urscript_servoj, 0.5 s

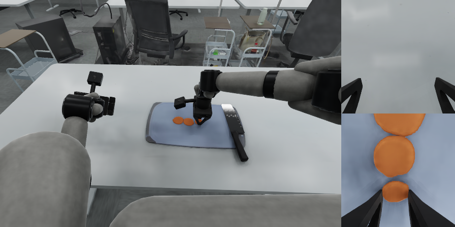R joints -60 18 -74 -74 4 50 -56, 538 -69 21, 0 0 -100, 100 -10 0, 31. L joints 8 24 13 -132 6 69 -8, 558 335 102, 76 16 -63, 1 -97 -23, 89. Torso joints 598. Base. Camera 64 60 548, 70 -1 -72, -1 -100 0
servoj([-1.0500, 0.3123, -1.2937, -1.2960, 0.0621, 0.8774, -0.9742]) # right
rq_move(166) # right
servoj([0.1383, 0.4230, 0.2315, -2.3064, 0.1029, 1.2083, -0.1448]) # left
rq_move(1) # left
set_torso([0.598])
set_base([0.000, 0.000, 0.0000])

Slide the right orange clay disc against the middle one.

servoj([-1.0466, 0.3019, -1.2932, -1.2886, 0.0621, 0.8828, -0.9742]) # right
rq_move(177) # right
rq_move(2) # left
set_base([0.000, 0.000, 0.0003])
